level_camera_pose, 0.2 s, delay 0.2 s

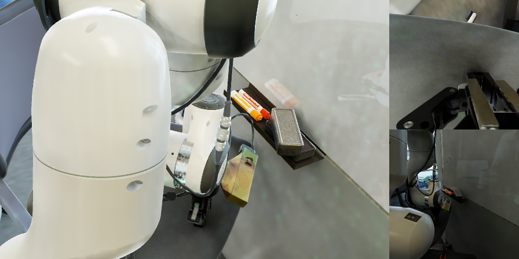R 13 788 588, -4 100 0, -28 -1 -96, 16. Camera 765, 0 66 75, 100 0 0
R503697397496600500472499404016

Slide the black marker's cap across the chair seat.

R503697397499600501447500415000
